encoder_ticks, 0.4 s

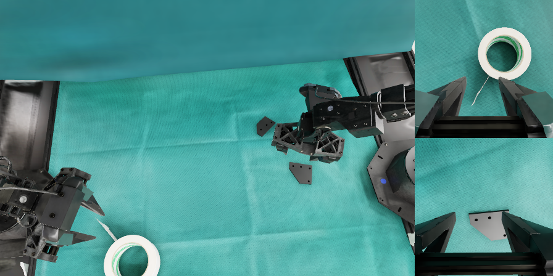R joints -18 1 44 -5 46 98, 88 -207 38, 7 -4 -100, -35 -94 1, 55. L joints -19 -45 57 0 44 0, -74 238 173, -17 -54 -83, -95 31 0, 37. Camera -195 28 780, 42 -1 -91, -8 -100 -2
1841,2054,2548,1988,2577,3164,55,1835,1538,2695,2049,2544,2044,37

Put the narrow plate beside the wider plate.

1741,2125,2425,2018,2615,3212,54,1835,1538,2695,2049,2544,2044,38
